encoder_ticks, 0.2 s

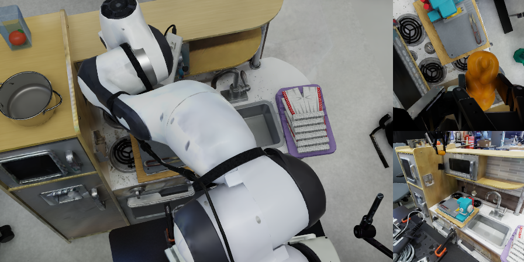R joints 6 9 11 -111 -3 121 -52, 573 159 441, 2 -2 -100, -94 35 -2, 40. Camera -21 131 1462, 41 -8 -91, -19 -98 0
2111,2152,2173,781,2009,3427,1462,40

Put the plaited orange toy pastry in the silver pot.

2127,2103,2185,859,2037,3293,1562,0
